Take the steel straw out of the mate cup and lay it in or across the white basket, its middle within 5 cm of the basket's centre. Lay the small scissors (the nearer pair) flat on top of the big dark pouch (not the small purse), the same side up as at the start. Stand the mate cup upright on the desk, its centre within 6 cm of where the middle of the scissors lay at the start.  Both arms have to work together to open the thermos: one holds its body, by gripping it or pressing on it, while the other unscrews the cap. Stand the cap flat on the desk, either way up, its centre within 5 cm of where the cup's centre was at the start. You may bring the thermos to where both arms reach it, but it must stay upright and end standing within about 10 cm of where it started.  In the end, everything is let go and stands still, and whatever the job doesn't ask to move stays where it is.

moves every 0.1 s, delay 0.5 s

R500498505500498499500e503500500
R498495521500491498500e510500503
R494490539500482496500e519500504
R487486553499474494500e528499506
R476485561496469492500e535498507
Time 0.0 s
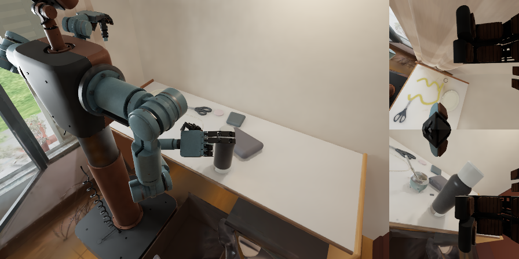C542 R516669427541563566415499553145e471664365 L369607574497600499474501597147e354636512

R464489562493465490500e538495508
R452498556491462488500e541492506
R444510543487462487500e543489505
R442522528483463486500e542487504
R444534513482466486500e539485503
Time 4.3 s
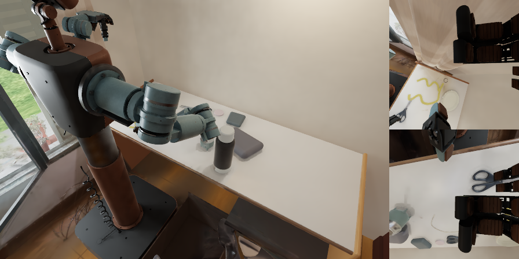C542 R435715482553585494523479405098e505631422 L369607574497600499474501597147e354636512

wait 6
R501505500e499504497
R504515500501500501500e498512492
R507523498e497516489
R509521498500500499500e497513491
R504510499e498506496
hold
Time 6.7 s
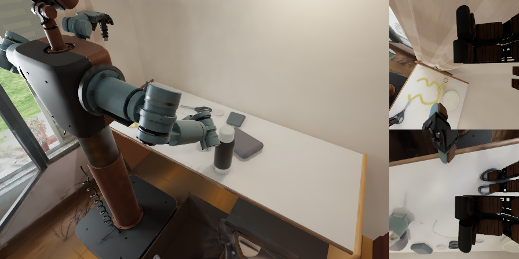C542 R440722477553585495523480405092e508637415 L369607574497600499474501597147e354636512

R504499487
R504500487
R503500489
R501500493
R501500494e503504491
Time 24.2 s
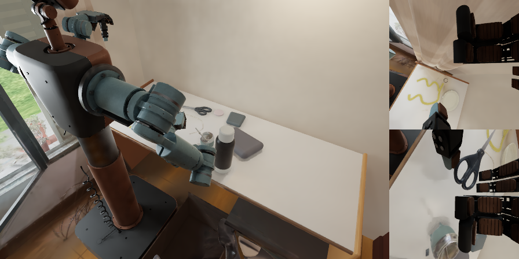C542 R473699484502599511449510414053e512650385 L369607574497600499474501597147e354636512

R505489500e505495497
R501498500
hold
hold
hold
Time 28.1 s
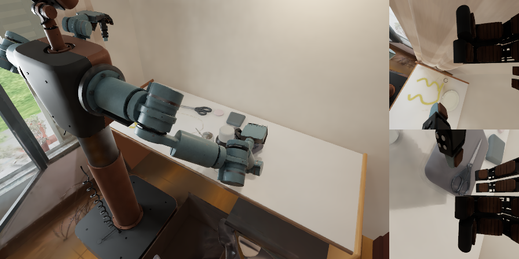C542 R572707462507600507421510439045e533631373 L369607574497600499474501597147e354636512

R507501497498497501500
R505502498498497501507
R504503498498496501507
R504504498498497500500
R504504498499497501500
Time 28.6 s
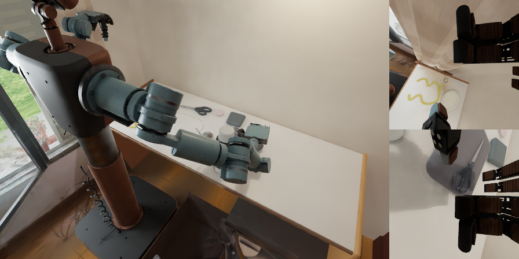C542 R575708461501600505426504432076e534630375 L369607574497600499474501597147e354636512

R503503499499497501500
R503503499498498500500
R502503499499498501500
R502503499
R502501500499499500500
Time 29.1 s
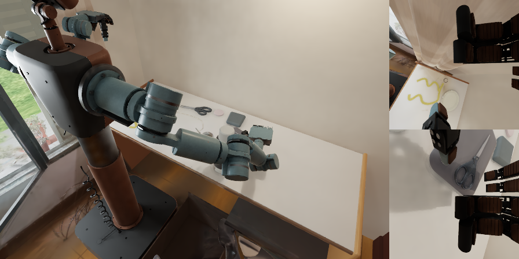C542 R577709459498600502430500428082e533631378 L369607574497600499474501597147e354636512

R500502500
R500503500
R500503500
R500503500
R500502500
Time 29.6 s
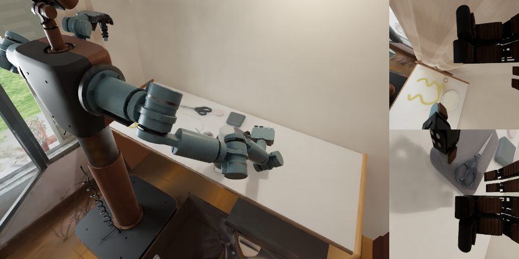C542 R578711459497600500432498426082e532633380 L369607574497600499474501597147e354636512

R500502500
R500503500
R499503500
R499502500
R500502500
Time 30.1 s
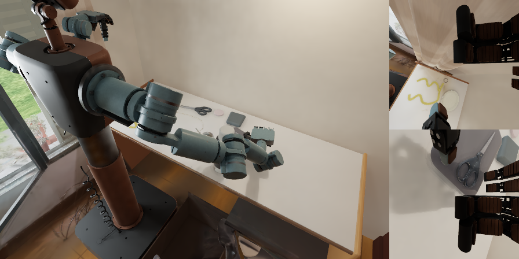C542 R579712459497600499432497426082e531634381 L369607574497600499474501597147e354636512

R500503500
R500503500
hold
hold
hold
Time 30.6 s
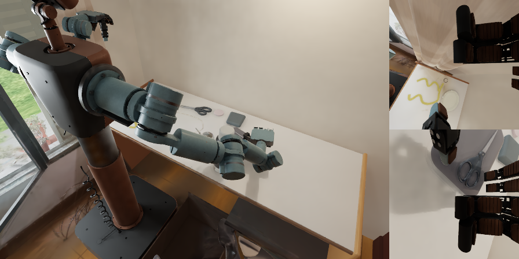C542 R578713459497600499432497426082e529636382 L369607574497600499474501597147e354636512

hold
hold
R496501500
R493502499
R495501499
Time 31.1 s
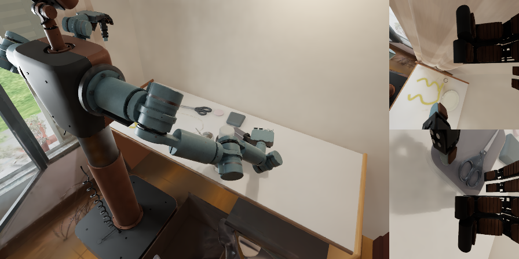C542 R578714459497600499432497426082e528638382 L369607574497600499474501597147e354636512

R496500498501500500495
R495501496501500499495
R495501496
R495501497501500499500
R495501497502500498500
R495501497
R496501497
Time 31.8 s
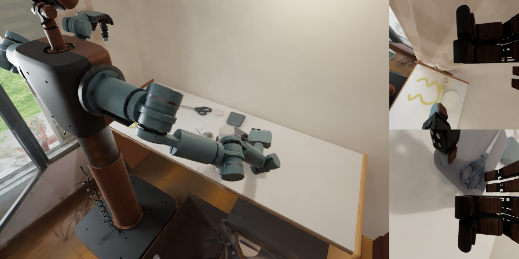C542 R575714458498600500433499426079e530636380 L369607574497600499474501597147e354636512

R497501498502500499495
R497501498502500499494
R497502498501500499500
R498500498
R497501498501500499500
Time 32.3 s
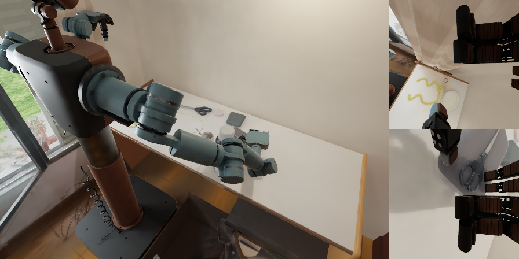C542 R573715456500600502433501426078e530636378 L369607574497600499474501597147e354636512

R497500499
R498501498
R498501498501500499500
R499501498
R499501498
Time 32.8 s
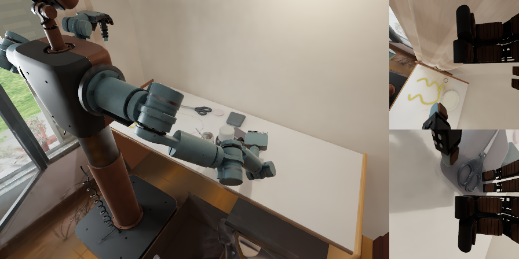C542 R571715455502600504433505426072e529637377 L369607574497600499474501597147e354636512

R498500499501500499500
R498501498
R498502497
R498501498501500500500
hold
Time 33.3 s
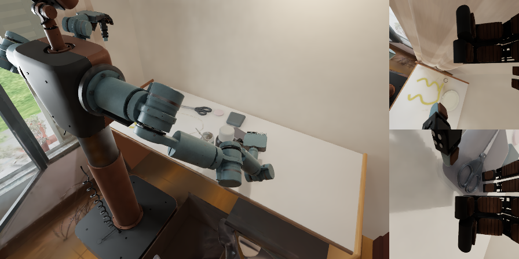C542 R570716455504600506433507426072e528638376 L369607574497600499474501597147e354636512

R499501499501500499500
R499500499501500499486
R499500500500500500486
hold
hold
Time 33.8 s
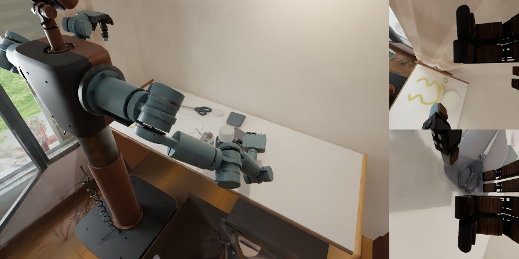C542 R570716454505600507433509426072e528639375 L369607574497600499474501597147e354636512

hold
hold
hold
R500500500500500500489
R500500500500500500489
